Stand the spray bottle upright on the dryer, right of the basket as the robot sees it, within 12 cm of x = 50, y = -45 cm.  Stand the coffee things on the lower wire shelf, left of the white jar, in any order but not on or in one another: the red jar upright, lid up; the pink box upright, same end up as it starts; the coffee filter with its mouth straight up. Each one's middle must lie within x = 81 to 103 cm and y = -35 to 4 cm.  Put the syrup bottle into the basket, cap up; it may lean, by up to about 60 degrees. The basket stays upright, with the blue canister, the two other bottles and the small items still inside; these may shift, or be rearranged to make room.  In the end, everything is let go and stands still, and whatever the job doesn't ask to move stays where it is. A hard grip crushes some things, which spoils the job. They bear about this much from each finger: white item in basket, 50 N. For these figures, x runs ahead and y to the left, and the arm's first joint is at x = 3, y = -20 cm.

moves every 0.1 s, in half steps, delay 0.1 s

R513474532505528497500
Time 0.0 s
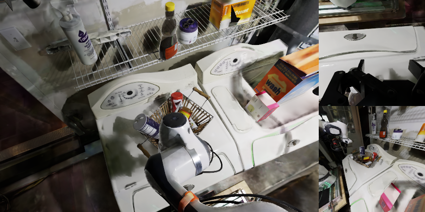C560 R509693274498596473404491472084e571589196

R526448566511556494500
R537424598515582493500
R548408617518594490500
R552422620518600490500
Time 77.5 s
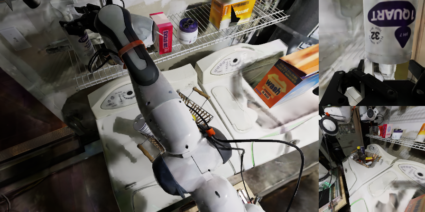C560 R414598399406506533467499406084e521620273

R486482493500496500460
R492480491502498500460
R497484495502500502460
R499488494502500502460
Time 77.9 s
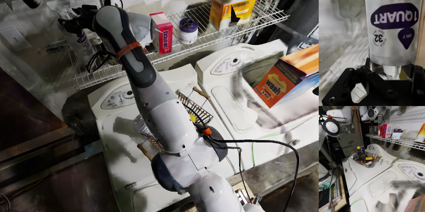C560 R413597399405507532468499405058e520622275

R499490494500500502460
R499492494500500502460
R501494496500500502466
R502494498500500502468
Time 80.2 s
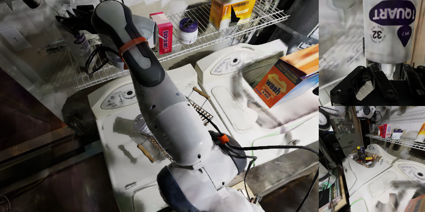C560 R417589387406503534466502406033e526606261

R596544318490508494490
R610578335488506490490
R620590356490506490490
R640572392494506493490
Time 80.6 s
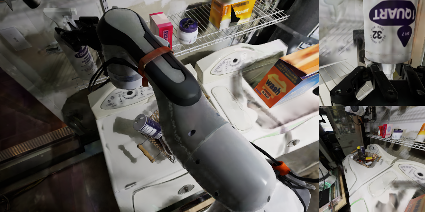C560 R429590361408504539461500408033e545589239

R657538421500506498490
R676516452500506500490
R685508477503508503490
R690506490503506503490
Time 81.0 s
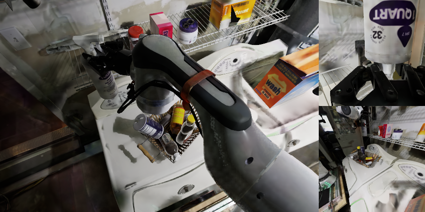C560 R447597352409507542458499409033e561586227

R687508495503504503490
R683508495502504502490
R679506496e568516428
R677502495505502503490e561518430
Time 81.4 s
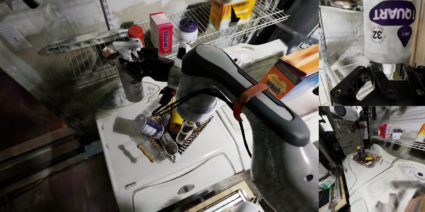C560 R474603351412507546454499411033e574586217

R677502497503504503490
R677502497
R677500497502504502490
R678500499503504503490
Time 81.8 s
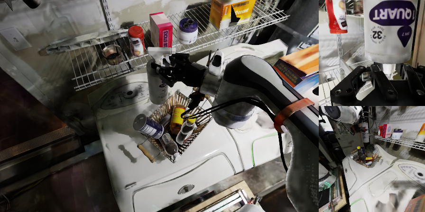C560 R503608351413507549451500413033e583589206

R680498500501506504490
R678502499501506504490
R677506497
R672514490498506502490
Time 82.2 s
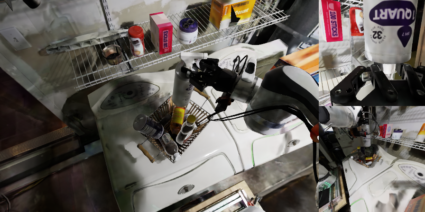C560 R528613350415506553447500415033e588593199

R666522485498506502490
R658536472500506502490
R650546464500506502490
R643562451500506500490
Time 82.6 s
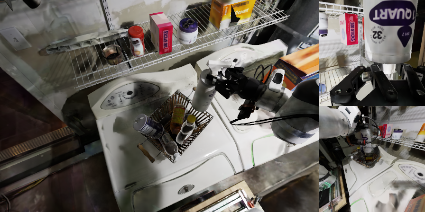C560 R550621346417506556444499417033e590595194

R641572441502506500490
R632584437502506500490
R627594434502508502490
R603600447502508502490
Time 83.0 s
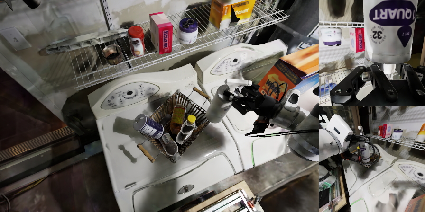C560 R565635339419507558442499419033e591598189

R583604460502506502490
R559612477502506502490
R543620491
R535606503
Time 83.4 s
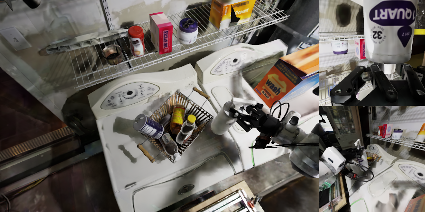C560 R573654331421505561438499421033e593599188

R531588510
R534558515
R538538516
R540522516e508492537
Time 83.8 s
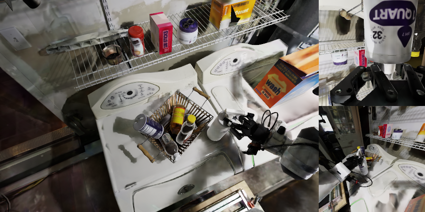C560 R572670330421505561439499421033e598599194

R544512515e508494529
R545502517
R547498517
R547496517
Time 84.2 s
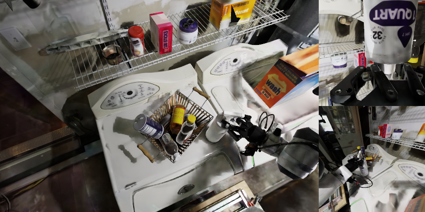C560 R572674330420504560439499420033e599598198

R547496517
R547496517499506496490
R546498515499506496490
R542498514497504497490
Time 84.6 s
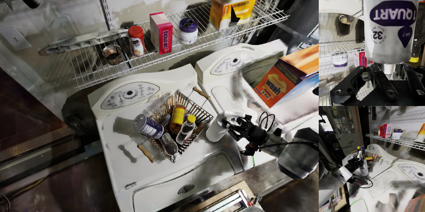C560 R574673331421504561439499421033e600598198

R531498512
R514496507
R500496502
R493496497
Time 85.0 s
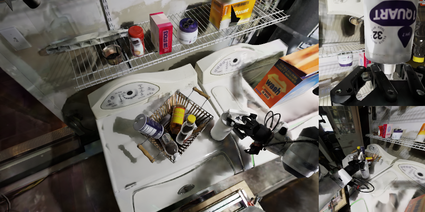C560 R578674332422506563437500422033e599598200

R495496497
R495496497
R495496497
R495496497
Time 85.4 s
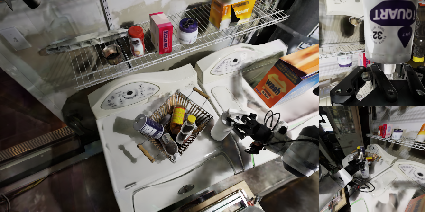C560 R578674332422506562438499422033e599597201

R497496497
R497496497
R497496497
R497498497
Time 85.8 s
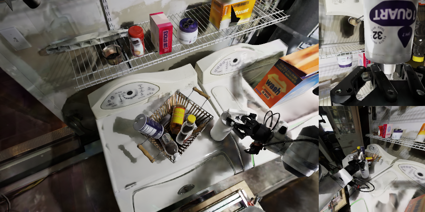C560 R578674332422506562438499422033e599597201

R500498498
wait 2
R502500498
R502504498
R502508498
R502512498
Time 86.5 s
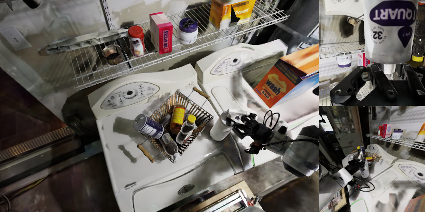C560 R577673332421506562438499421033e599597201

R502512498
R502510500
R502510500
R502510500
R502510500
R500510500
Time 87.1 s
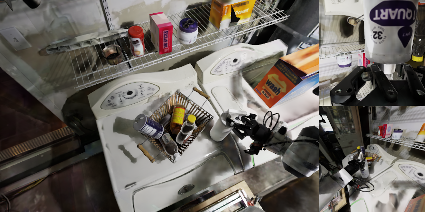C560 R578674332422505562438498422033e599598200

R498510500
R498510500
R498510500
R498510500
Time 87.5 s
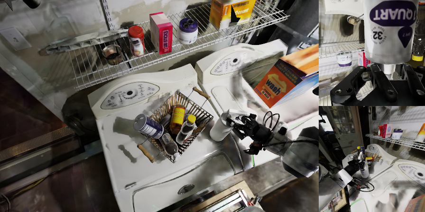C560 R578673332422504562438499422033e600598200

R500510500
R500510500
R500510500
R502510502
R502502500500502498540
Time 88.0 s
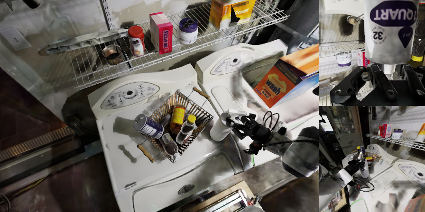C560 R577673332421504562438499421033e600598200

R502496498500502498540
R503496497500502498540
R503494497498502498536
R528484480498502498527
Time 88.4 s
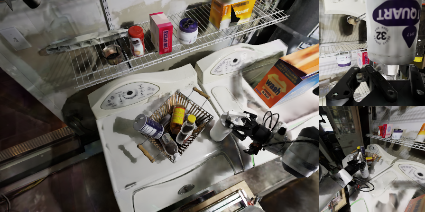C560 R577674332422504562438499421058e599598200

R549476461498502498518
R568456445498500498511
R578432436
R583400431499500504507
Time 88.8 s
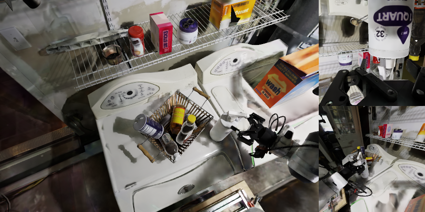C560 R585672326422507563437501422078e597598195

R587374430499500504505
R560396448499498504505
R534426468
R507458484497496503500
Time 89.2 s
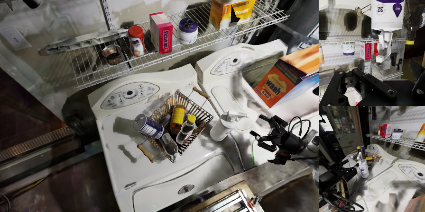C560 R596661318423505564436502423084e592599187

R492476493495496503500
R491480496494496501500
R493482495495496503500
R497482495
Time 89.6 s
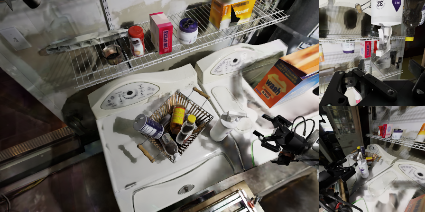C560 R596659318422505563437501422084e592600185

R503486493
R505490495
R503494497
hold
